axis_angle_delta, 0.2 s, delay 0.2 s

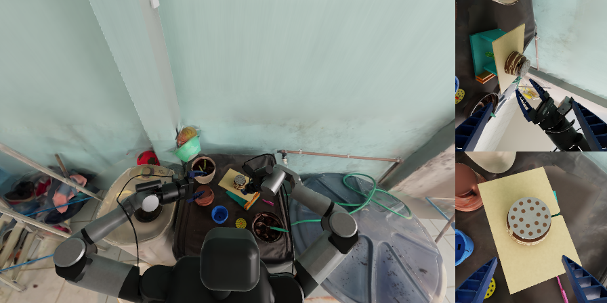R 470 -132 196, 42 29 -86, 67 -74 8, 83. L 430 103 278, 53 -77 -36, 47 -10 88, 101. Camera -51 -15 1063, 67 0 -75, 2 -100 1

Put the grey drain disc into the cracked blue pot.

right position: 1.5 1.3 0.6; rotation: 0.75 -0.53 -0.39 7.4; gripper: 8.5
left gripper: 10.2
